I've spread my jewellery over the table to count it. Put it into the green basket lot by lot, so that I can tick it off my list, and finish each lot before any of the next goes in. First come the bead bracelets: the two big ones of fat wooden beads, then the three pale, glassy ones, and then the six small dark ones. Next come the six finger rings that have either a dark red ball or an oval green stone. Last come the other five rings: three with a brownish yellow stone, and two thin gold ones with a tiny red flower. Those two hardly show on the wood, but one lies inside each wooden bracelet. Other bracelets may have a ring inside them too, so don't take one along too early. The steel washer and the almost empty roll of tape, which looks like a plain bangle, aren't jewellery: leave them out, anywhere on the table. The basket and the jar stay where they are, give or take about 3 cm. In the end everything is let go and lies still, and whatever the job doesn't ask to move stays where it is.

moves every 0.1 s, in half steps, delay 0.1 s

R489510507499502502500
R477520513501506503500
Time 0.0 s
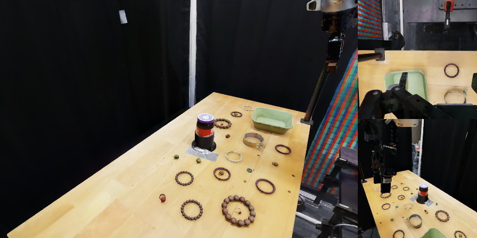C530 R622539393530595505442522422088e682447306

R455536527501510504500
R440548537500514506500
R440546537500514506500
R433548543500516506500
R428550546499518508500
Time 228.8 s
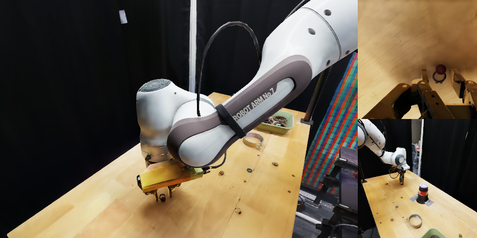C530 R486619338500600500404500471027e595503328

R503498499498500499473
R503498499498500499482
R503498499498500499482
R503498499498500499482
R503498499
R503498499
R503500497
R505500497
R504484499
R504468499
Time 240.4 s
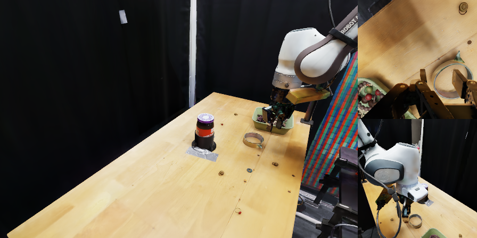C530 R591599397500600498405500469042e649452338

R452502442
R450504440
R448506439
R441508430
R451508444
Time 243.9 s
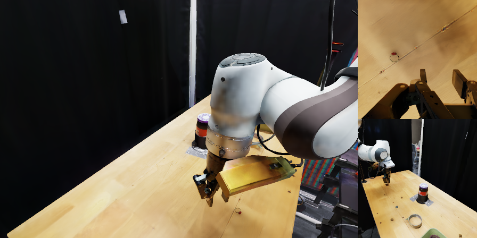C530 R521604320497600499405497469042e617468325

R436522431502504494500
R449520443502504494500
R446524440502504494500
R443526437502504494500
R440528434502506492500
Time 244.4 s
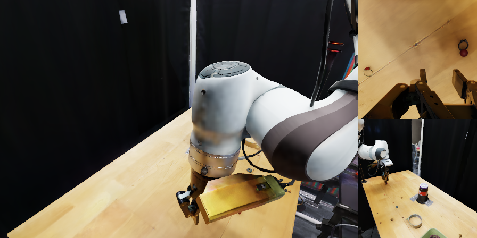C530 R510605309497600499405497469042e610474322

R445540438502506492500
R454550449502504494500
R464556461502504494500
R478546476502504494500
R486544485504504495500
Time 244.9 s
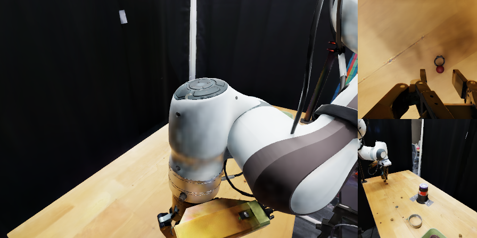C530 R503610302498600498405497470042e605481319

R492538491504504495500
R497536491504504495500
R499536491504504495500
R499530491504504495500
R499530491503504497500
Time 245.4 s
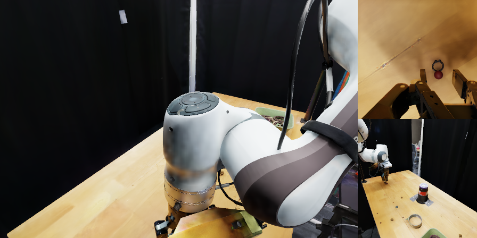C530 R503614302499600498405498470042e602484319

R499530491505504497500
R501532492505504497500
R499530491
R498526493
R496522492
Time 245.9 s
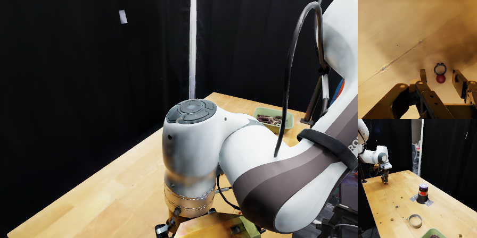C530 R503617301500600498405499470042e601486319

R496518494
R496516494
R496516494
R496516492
R497512495
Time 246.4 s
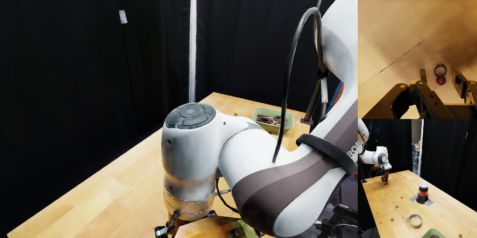C530 R503618301500600499404500471042e601487318

R499506497
hold
R499498504
R501496504
hold
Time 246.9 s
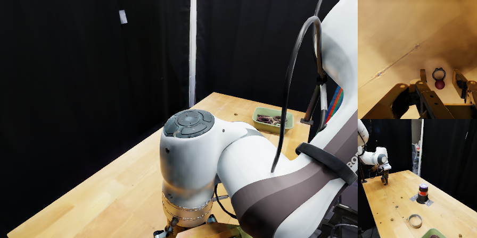C530 R502619301500600500404500472042e600488317

hold
hold
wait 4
R503498499498498499460
R503498499498498499460
R503498499498498499461
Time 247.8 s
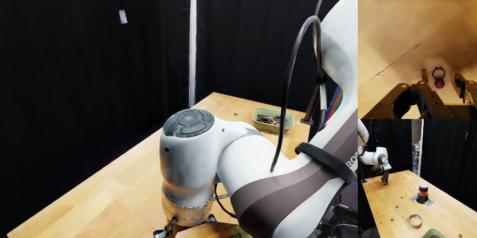C530 R502619301500600500404500472023e600488317

R503498499498498499472
R503498497498498499482
R503498497498498499482
R504498499500498500482
hold
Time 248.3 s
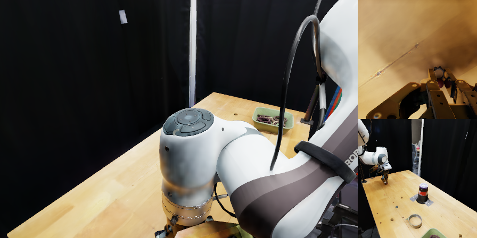C530 R502619300500600500404500471018e600488317

hold
hold
hold
R502482501
R500466500
R513444519
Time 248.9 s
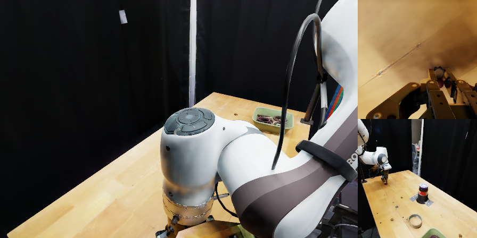C530 R502618300499600500404499471018e602486318

R527428538
R548436560
R562448575
R569462577
R557478557
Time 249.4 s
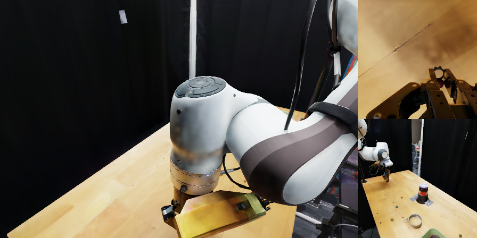C530 R508608311499600501405500470018e607478321

R554486553
R552490553
R552492561
R540492551
R541490555
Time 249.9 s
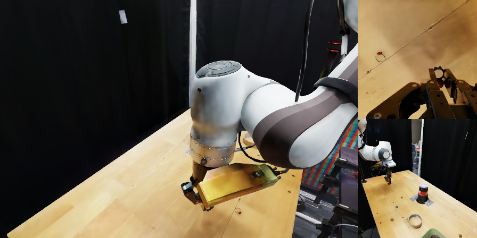C530 R518606324501600501405502470018e613471326

R541490560
R545490567
R536490556
R538488559
R539488561
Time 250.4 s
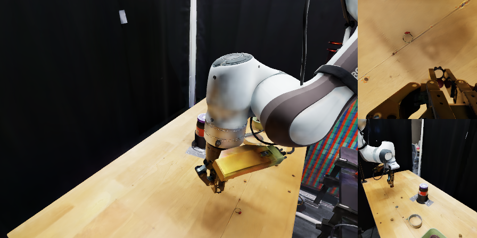C530 R527605335502600501405502470018e619467330

R543488569
R533490559
R535490562
R536490564
R542490572
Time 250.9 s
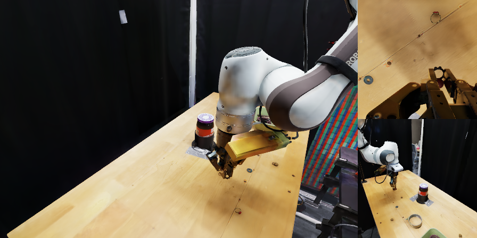C530 R536604347502600500405502470018e624463333

R531490561
R531488565
R533488566
R539488574
R530488562
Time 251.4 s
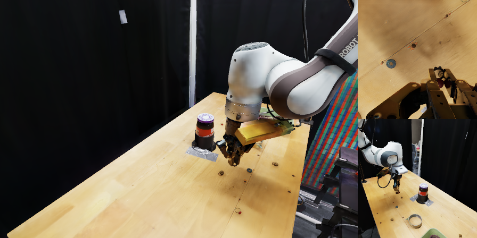C530 R544603359502600500405502470018e628461335

R531488565
R533488567
R536488577
R528490564
R528488568501504504490
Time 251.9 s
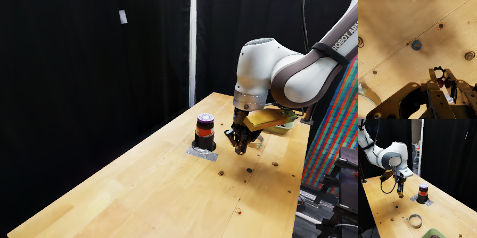C530 R553602372502600500405502470018e633459338

R530488569
R536488577
R527488566498502506490
R530488569498502506490
R531488571
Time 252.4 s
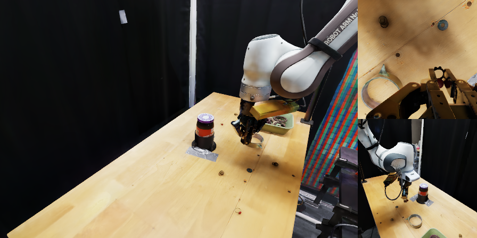C530 R561601384502600499405502470018e636458341

R537488579
R529490566
R530488569
R533488572
R539488580
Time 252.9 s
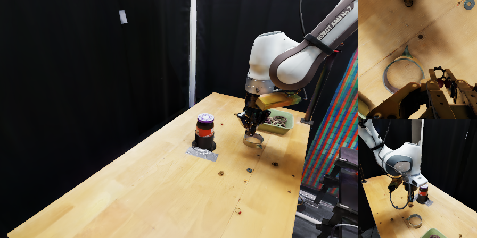C530 R569601396501600499405501470018e639457343

R531488567
R532488569
R531488573
R536486583
R525486571
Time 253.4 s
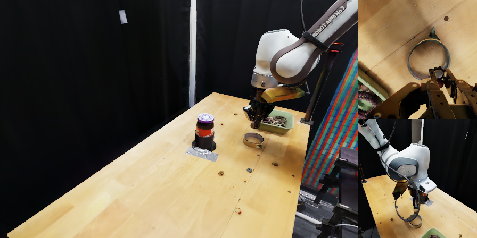C530 R579600408501600500405501470018e641457346

R528486576
R529488579
R535488587
R526492576
R527494578
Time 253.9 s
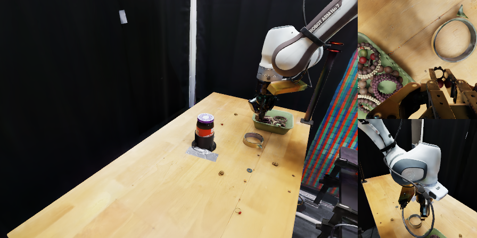C530 R587597420500600500405500470018e644457349

R528498583
R532500590
R525500580
R526502582
R529502585
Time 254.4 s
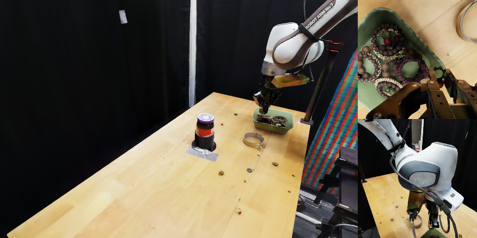C530 R596596433500600500405500470018e646459353

R535502593
R526504582
R527512585
R529520585
R532526588
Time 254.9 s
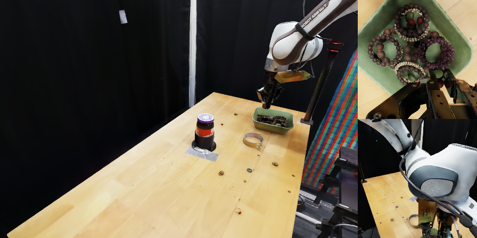C530 R604596443500600500404500470018e646461358

R528540581
R522548568
R512552554
R499540542
R493536535
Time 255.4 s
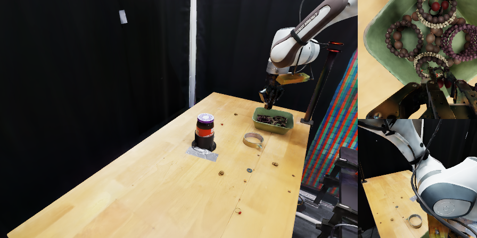C530 R610603451501600498404500470018e646465364

R488532532
R488530530
R488530530
R488524530505502504490
R488524530505502504490
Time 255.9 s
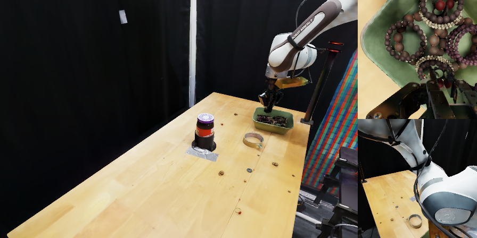C530 R611607451501600497405500470018e644468367

R488524530505502504490
R489526528
R487524527
R487520527
R487514527
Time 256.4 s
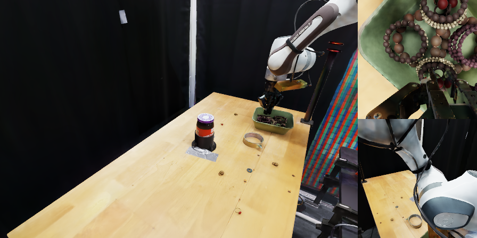C530 R611610451501600498404501470018e644469368

R487510527
R487508527
R488508523
R492508518
R496506511
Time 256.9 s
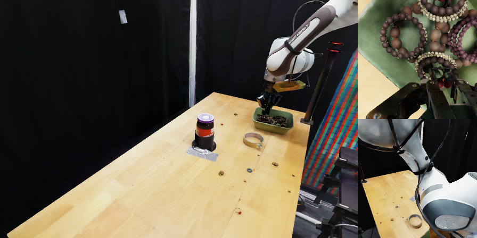C530 R609611454500600499404499471018e643470369

R498502506
hold
R503496499
R503496497
R503496497
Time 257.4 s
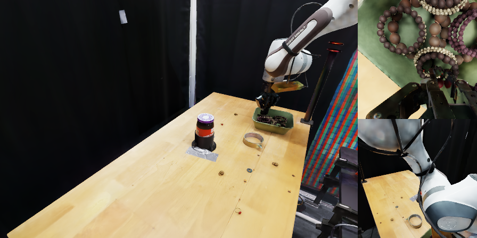C530 R609612455500600500404500471018e643471370

R503496497
R503496497
R503496497
R502496494
R502496494
R502496494
R502496494500500500514
R502494494500500500509
R502482492500500500509
R503470490
R491444495498500499515
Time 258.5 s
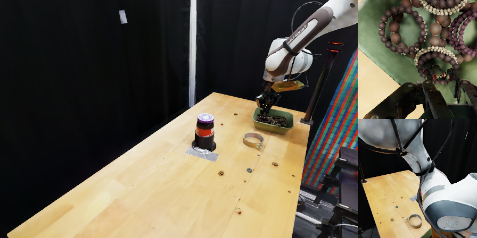C530 R609610455499600500404499471027e643470369

R480426496498500499515
R456436507497500497512
R432454520
R418476532
R413504541497502495500
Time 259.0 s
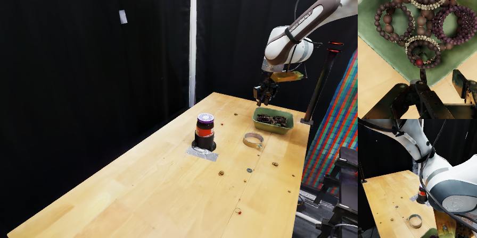C530 R601598456497600501405498470042e643468366

R412526549497504495500
R411542555498504493500
R434542546496504492500
R437554545496504492500
R438560543497504495500
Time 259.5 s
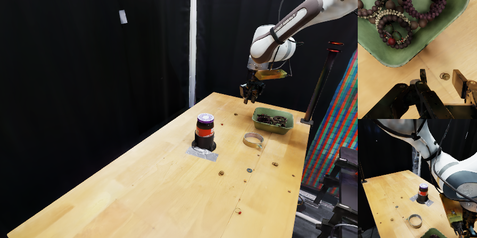C530 R587601463497600500405498469042e636476371

R440560541497504495500
R449566534497504495500
R461568529497504495500
R472564522498504493500
R479548518497506495500
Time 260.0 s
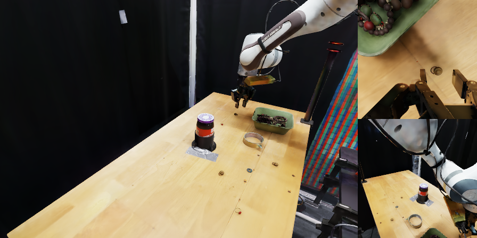C530 R580609466498600500405498469042e632484375

R485542514497506495500
R488538511499504496500
R491536508499504496500
R491536508499504496500
R491530508499504496500
